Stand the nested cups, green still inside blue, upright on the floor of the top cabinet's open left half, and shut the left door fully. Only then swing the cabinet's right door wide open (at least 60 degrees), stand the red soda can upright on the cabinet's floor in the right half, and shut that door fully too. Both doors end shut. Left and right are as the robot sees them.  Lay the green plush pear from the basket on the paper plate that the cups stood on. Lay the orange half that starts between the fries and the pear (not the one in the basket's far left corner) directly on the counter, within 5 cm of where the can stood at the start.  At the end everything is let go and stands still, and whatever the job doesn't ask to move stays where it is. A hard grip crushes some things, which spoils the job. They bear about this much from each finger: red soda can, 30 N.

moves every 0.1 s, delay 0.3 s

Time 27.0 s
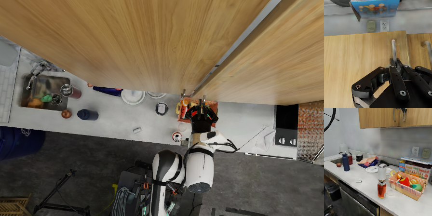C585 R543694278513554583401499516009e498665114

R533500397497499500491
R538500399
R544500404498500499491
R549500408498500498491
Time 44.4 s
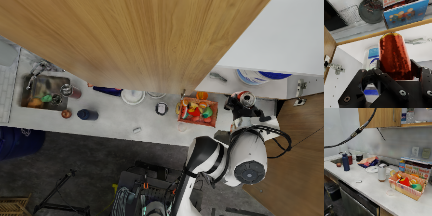C585 R581681287529575560409501542066e510676147

R501523532499497503500
R497519524499498503500
R494515519500498503500
R493512516501498503500
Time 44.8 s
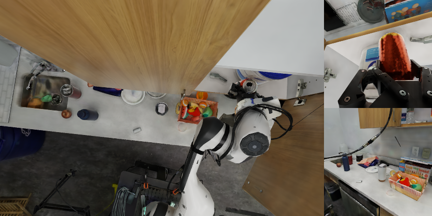C585 R586690297528577557409502541066e516687161

R492508514501498503500
R492505512502498503500
R491503511502498502500e501508507
R491504512502498502500
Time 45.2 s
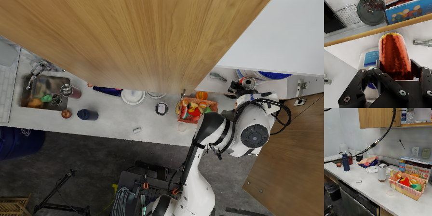C585 R587694299527578556409502541066e518692165

R491504512502498502500
R491504512502498502500
R493503510
R495503508
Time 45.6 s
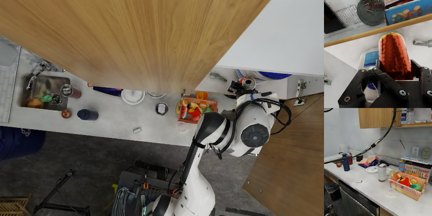C585 R587694299527578556409502541066e519692165

R497503506
R499503503
R500502501
R501502500
